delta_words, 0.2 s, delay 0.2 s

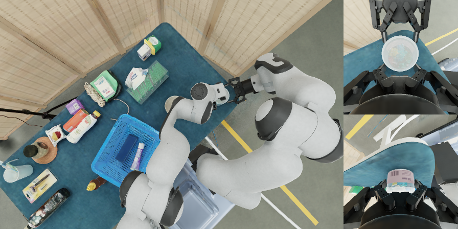R 320 971 218, -74 64 -20, 26 0 -97, 85. L 241 967 197, 40 91 11, 26 0 -96, 85. Camera 1016, 0 99 10, 100 0 0

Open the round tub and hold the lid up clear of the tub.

R left 19 near 5 tipaway 0 open 1 L right 7 away 2 tipaway 0 open 1
